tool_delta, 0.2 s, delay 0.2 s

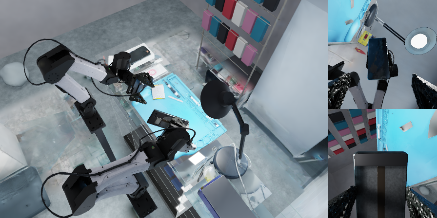R 40 878 469, 16 48 86, -48 80 -36, 74. L -70 868 619, 74 9 -67, 40 -86 33, 93. Camera 1038, 0 85 53, 100 0 0

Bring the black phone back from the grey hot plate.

R461490547511469495484 L500500500500500500501
